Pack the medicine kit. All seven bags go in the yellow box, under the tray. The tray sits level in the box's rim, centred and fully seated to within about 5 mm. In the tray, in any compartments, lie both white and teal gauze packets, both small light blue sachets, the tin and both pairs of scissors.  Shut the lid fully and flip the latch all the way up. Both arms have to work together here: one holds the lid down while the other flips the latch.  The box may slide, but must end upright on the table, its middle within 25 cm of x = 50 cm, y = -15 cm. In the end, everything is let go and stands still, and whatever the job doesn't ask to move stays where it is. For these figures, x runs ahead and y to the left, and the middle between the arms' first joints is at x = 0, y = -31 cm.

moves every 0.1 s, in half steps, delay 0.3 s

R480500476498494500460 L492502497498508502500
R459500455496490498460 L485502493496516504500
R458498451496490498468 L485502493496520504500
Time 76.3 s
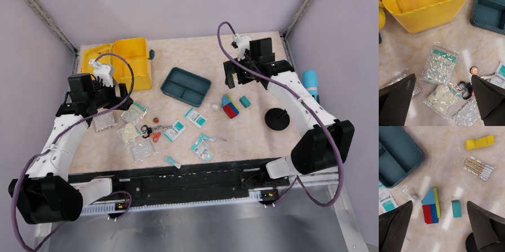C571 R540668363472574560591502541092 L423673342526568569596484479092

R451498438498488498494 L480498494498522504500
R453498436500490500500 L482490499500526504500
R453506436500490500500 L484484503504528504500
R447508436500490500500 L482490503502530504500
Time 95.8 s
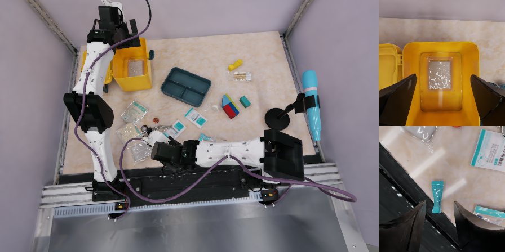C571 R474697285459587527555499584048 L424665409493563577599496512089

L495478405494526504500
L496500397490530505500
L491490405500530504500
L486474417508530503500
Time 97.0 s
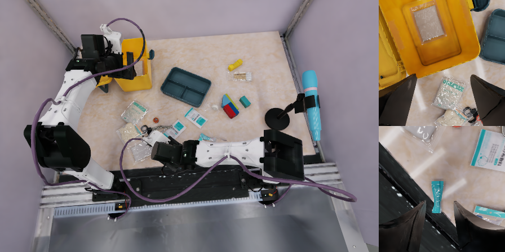C571 R474697285459587527555499584048 L425667369518573566598495479089

L495500411508534503500
L495502411506532502500
L497506411506534502500
L499510410504534504500
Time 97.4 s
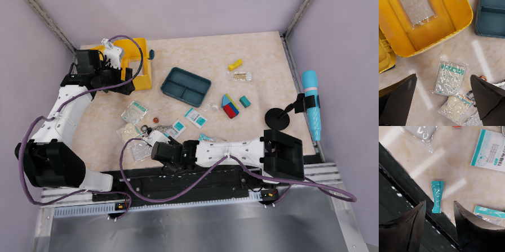C571 R474697285459587527555499584048 L425670355526574562594496466089

L499514404502534504500
L500520400500534504500
L500524396498536504500
L500528396496536504500
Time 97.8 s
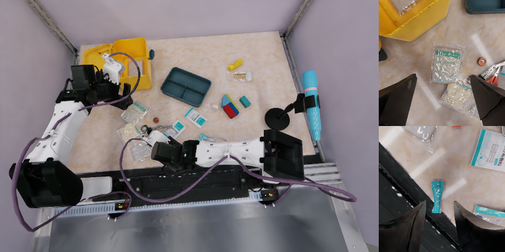C571 R474697285459587527555499584048 L424673343533574559588497453089

L504542402494536504500
L505554408494538502500
L507560416494536502500
L505544436496530500500
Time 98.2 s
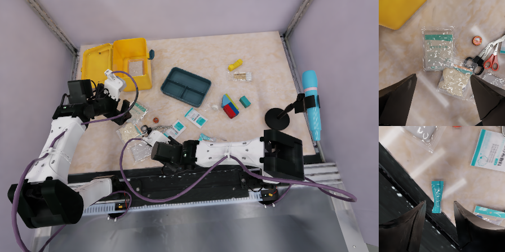C571 R474697285459587527555499584048 L424678330539575554581500442089

L506536454498526500500
L506530470500522498500
L506534474500520498500
L504534480500516498500
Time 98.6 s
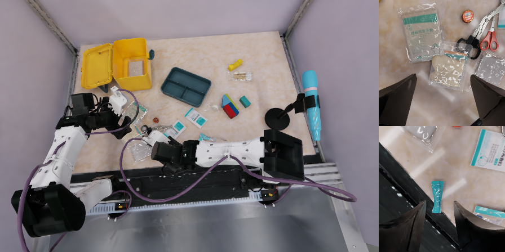C571 R474697285459587527555499584048 L423687320544577546573499431089

L503528486500514498500
L503522488500512498500
L503518490500510496500
L503518488500510496500
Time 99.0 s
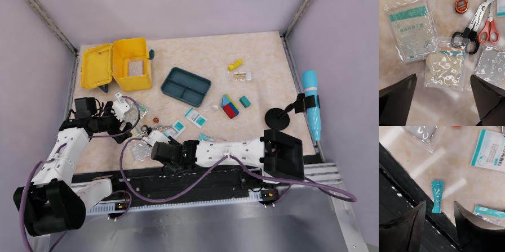C571 R474697285459587527555499584048 L424692317546578541567499426089

L503518488500510496500
L503518486500510496500
L505510488500508494500
L505506488498506494500
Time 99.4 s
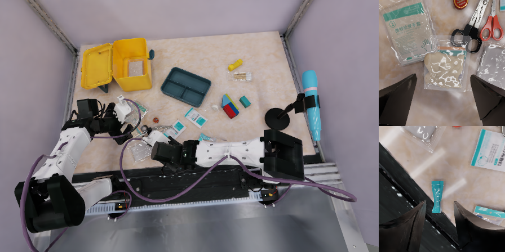C571 R474697285459587527555499584048 L424695317547579540565500424089

L505500490498504494500
L505500490498504494500
L505500490498504494500
L505500488498504494500
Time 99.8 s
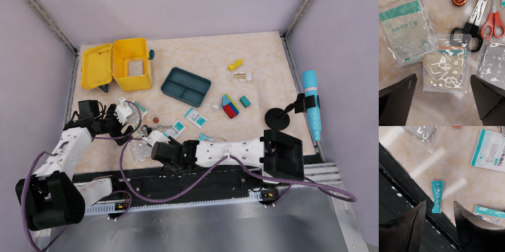C571 R474697285459587527555499584048 L424697317548579539563500422089

L503500488498502496500
L503500488
L503502488
L503500490
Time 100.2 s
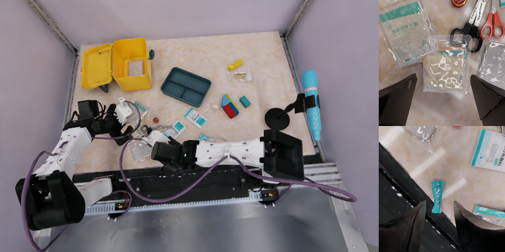C571 R474697285459587527555499584048 L424697317549578539562500422089

L501500492
L500498494
hold
hold
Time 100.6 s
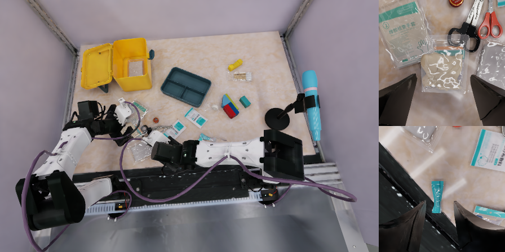C571 R474697285459587527555499584048 L424697316550578538562499421089

hold
hold
hold
hold
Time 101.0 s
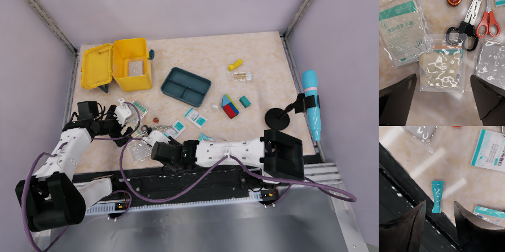C571 R474697285459587527555499584048 L424697315550578538562499421089

R500522494 L500512502
R501538488 L500522504
R499542488498498500500 L498522504
R493542489 L497524512
R485538491 L497522516
R485530493 L497518518
R485528493 L497520516
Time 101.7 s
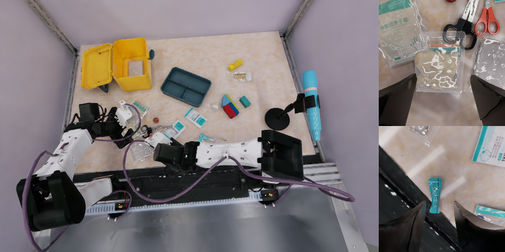C571 R476701284461588527555499584048 L424699314550578537562497421089

R485522493 L497518518
R487522493 L497522514
R489522493 L497520514
R490518493 L497520514
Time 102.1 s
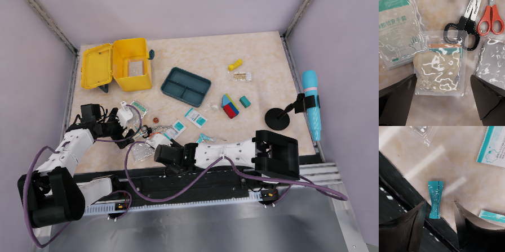C571 R476705284461588527555499584048 L424702314550578537562497421089

R490514493 L497520516
R490510493 L497518516
R490510493 L497514514
R492510493 L497508514
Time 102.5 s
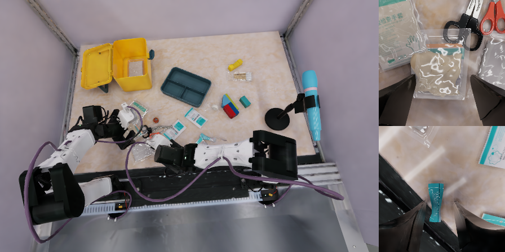C571 R476706284460588527555499584048 L424705314550578537562497421089

R492510493 L497504514
R496506494 L497504512
R498506496 L497504512
R500506496 L497504510
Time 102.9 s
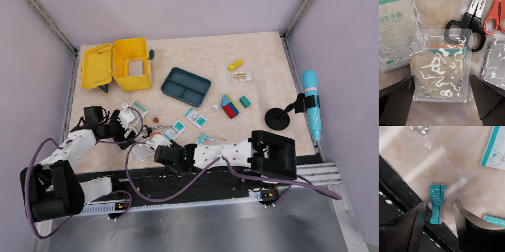C571 R475707284459587527554500584048 L424706314550578537562497421089

R502506498 L498504506
R502506498
R502506498
R502506498 L498502496
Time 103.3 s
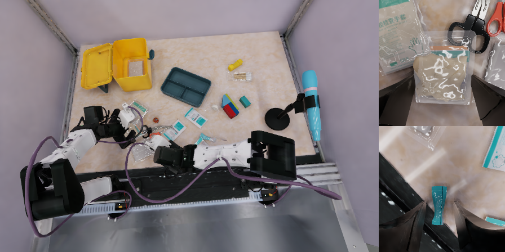C571 R474707284458587527554500584048 L424706316550577538562499421089

R502506498 L500502496
R502506498500500498460 L500502496498498500460
R502506498500500498460 L500502496498498500460
R504506496498500498465 L500502496498498500460
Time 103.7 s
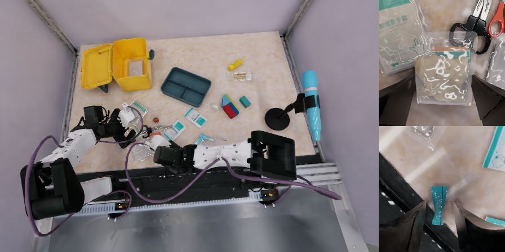C571 R474707284458587527554500584048 L424706316550577539562500421088

R506506496498500496480 L498502496498500500460
R506506496498500496481 L498502496498500500460
R506506496498500496481 L498502496498500500460
R506506496 L500502496
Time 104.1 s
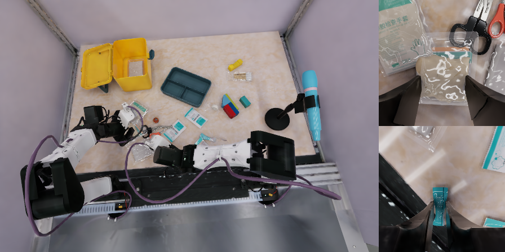C571 R474707284458587527554500584021 L424706317550577539562499421067

R506506496 L498502496
R506506496 L500502496
R506506496 L498502496
R506506496 L498502496
R506506496 L500502496
R506506496 L500502496
R506506496 L500502496
R506506496 L500502496
R506506496 L500502496
R506506496 L500502496
R506506496 L500502496
R506506496 L500502496
R506506496 L500502496
R506506496 L500502496
R506506496 L500502496
R506506496 L500502496
R506506496 L500502496
R506506496
R506506496
R506478496 L500472498
R506448496 L498442498
R511424515 L500402500500492500490
R511402535 L499364516508486499490
R513402563502498504490 L496350546516480497490
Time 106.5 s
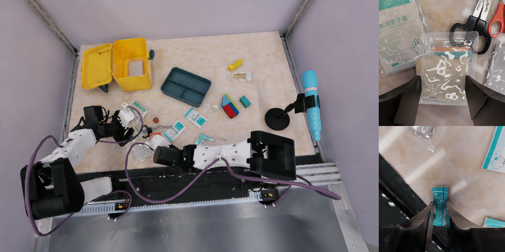C571 R474707284459587527554500584020 L424706315550578537562498421067

R520412584504498506490 L500360556518476497490
R523428586504496504490 L502388554512478495490
R523442586504492502490 L505408569512476495490
R517444586506490504490 L505412591516476495490
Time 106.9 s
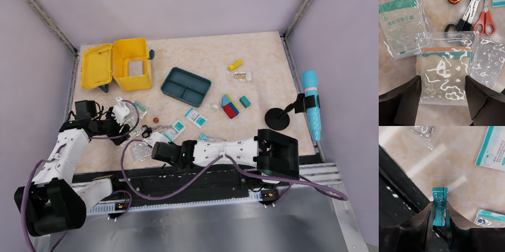C571 R475700286461589525554500584020 L423692314547579538567496426067

R515444585506490506490 L504420603518476497490
R515442589505490508490 L503422615520476498490
R515442591505488508490 L503422623524474498490
R513444587508488507490 L502420627528476498490
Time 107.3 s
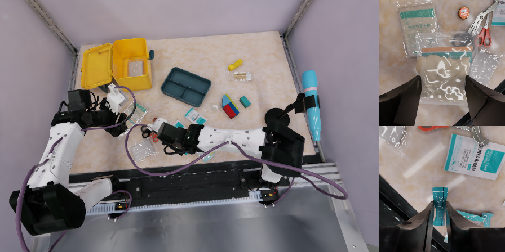C571 R479698298462590524554501584020 L423683320543580542576493435067

R515446589508488507490 L504418635530474498490
R517452590506488504490 L503416639532474498490
R520460584504488502490 L505416639534474499490
R523466588504488500490 L505416643534474499490
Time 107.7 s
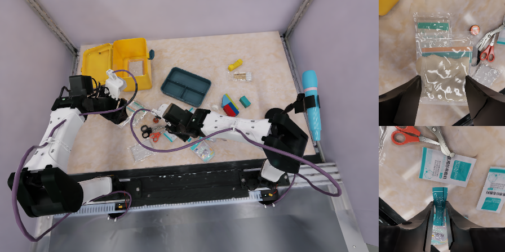C571 R482694311460588524553501585020 L422679330537582544583491445067

R525466586504488500490 L507416643534474499490
R522464582504488500490 L507416641536476499490
R524462584504488502490 L509418641536474499490
R524462584504488502490 L509418641536474499490
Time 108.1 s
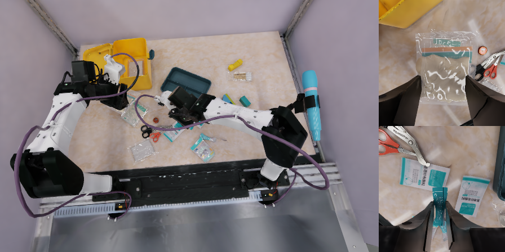C571 R485692324459588523551501586020 L422676343531582548590492456067

R524464580502488502490 L509416641536476499490
R526464584502488500490 L511416643536474499490
R528464584502488500490 L511414641536474499490
R528464578502488500490 L512416633534474499490
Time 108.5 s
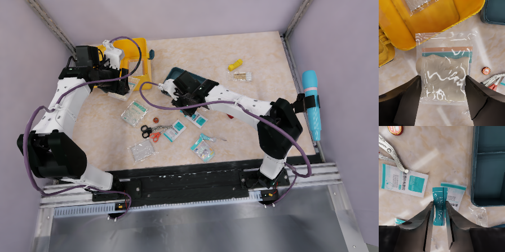C571 R487690336458588523549501587020 L422673357523582553595494468067

R530466575502490500490 L512418629534474499490
R531470571502490500490 L512420625530474498490
R527472566502490502490 L513422619528476496490
R524486550502490502490 L513422619530476496490
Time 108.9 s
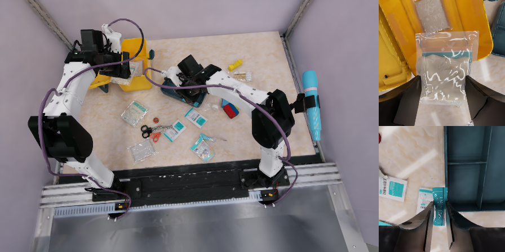C571 R490689349457588522547501588020 L422670373515580559598497480067

R521496536502492502490 L514426607528476496490
R516500523502492502490 L514428597528478498490
R511494519504494502490 L516430581526482498490
R509494519504496502490 L515448563524484498490
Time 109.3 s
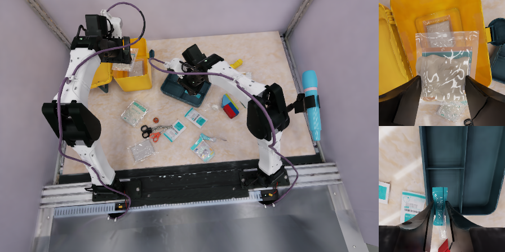C571 R493690359457588521545501589020 L422667388507577563600498492067

R509494519506496504490 L514458549524484498490
R509494519506498504490 L515464543524486498490
R509496517506498504490 L516462547526488498490
R509496515504498504490 L518464550526490498490
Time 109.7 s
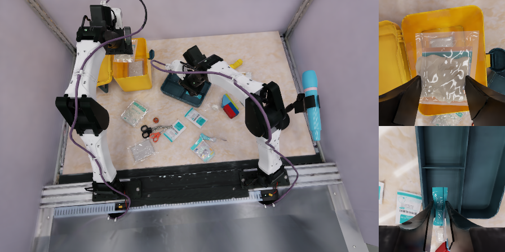C571 R493693359458589518543502590020 L422667396500576564600499501067

R509498513 L518468552526490498490
R511498513 L518464556528492498490
R511498513 L518454558532492498490
R511494513 L518446558532494498490
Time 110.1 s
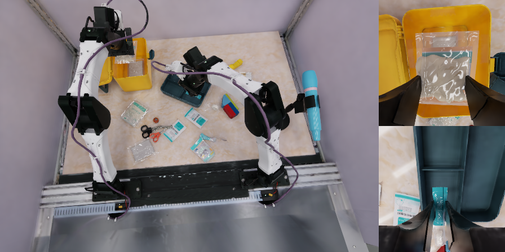C571 R493695360457588519543502590020 L421670396496578563600500507067

R511490515 L518438556534496497490
R511486513 L518434554534498497490
R511486513 L518430552534500497490
R511486513 L518430552534500497490
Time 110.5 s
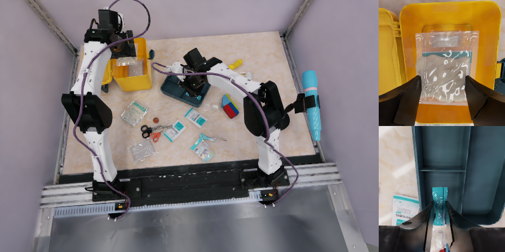C571 R493697360457588519543502590020 L421674397492579561599501511067

R509486511 L520430552534500497490
R505486508 L518432550534500499490
R500486502 L515438543530502498490
R496486500 L507454533522500500490
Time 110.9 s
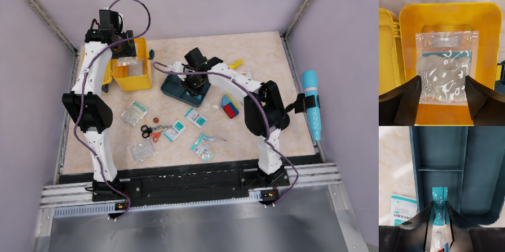C571 R494697361456588519543502590020 L422673398492578562599500512067

R498488500 L498462522516500499490
R498488502 L497470514512500499490
R498488500 L496486506506500498490
R498488500 L496494498
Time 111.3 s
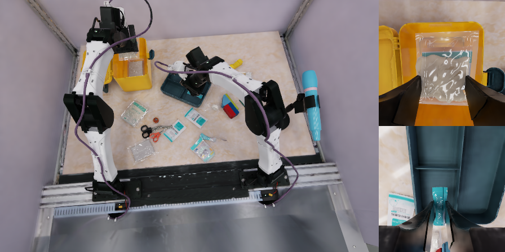C571 R495697361456588519542502591020 L424668402493572569599499512067

R498488502 L496498494
R498488500 L501500492
R498488502 L501500492
R498488502 L501500492
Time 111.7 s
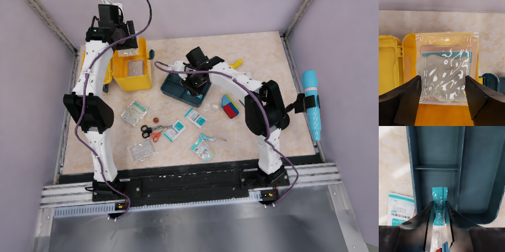C571 R495697361456588519542502591020 L424666405493568573599498512067

R500490502 L501502492
R500494502 L502502494
R500496502 L502504496
L500506498
L500506498
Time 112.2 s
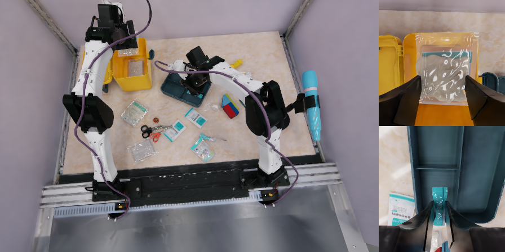C571 R495696361456587519542501591020 L424665404493568573599498512067

L500506498
L500506498
L500506498
L500504498
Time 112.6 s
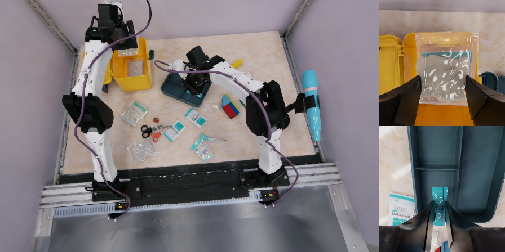C571 R495695362455587520542501591020 L424665404493568573599498511067

hold
hold
hold
hold
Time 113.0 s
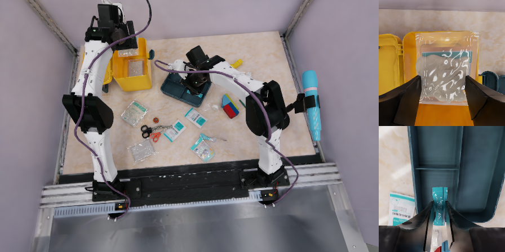C571 R495695361455587520542501591020 L424665404493569572599498511067

hold
R502504498 L500532502496500502490
R504506496500502498490 L498560502492500501490
R504508494 L498578502490498501490
R506512494 L498594504488498501490
R510516495 L497596512492498501490
R510520495 L499594516494498502490
